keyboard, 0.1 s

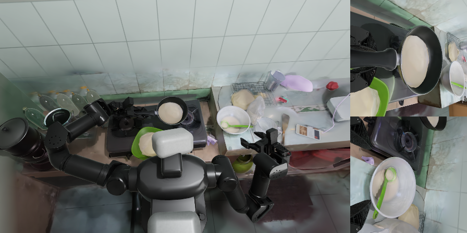R 430 994 466, -32 59 75, 92 1 39, 92. L -188 1031 636, 73 64 23, 18 15 -97, 27. Camera 1395, 0 86 51, 100 0 0

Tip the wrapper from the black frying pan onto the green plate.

L> a4 f1 i1 x27
